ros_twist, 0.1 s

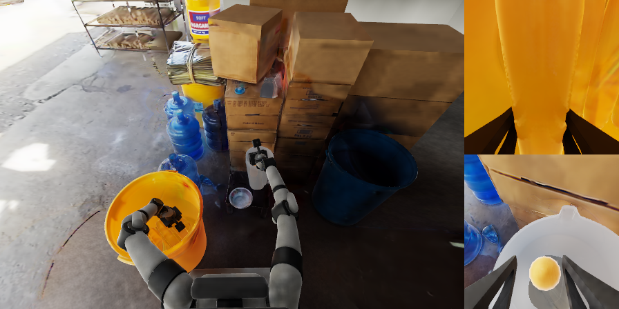R 733 -149 481, 77 24 -59, 30 -95 0, 52. L 412 320 279, -1 -3 -100, -69 73 -1, 41. Camera -94 -10 1414, 67 -1 -74, -3 -100 -1

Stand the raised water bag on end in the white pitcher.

right_twist: {linear: {x: -0.101, y: -0.021, z: 0.179}, angular: {x: 0.00, y: -0.06, z: 0.10}}
right_gripper: {position: 0.052}
left_twist: {linear: {x: -0.002, y: 0.028, z: 0.249}, angular: {x: -0.09, y: 0.02, z: 0.08}}
left_gripper: {position: 0.000}
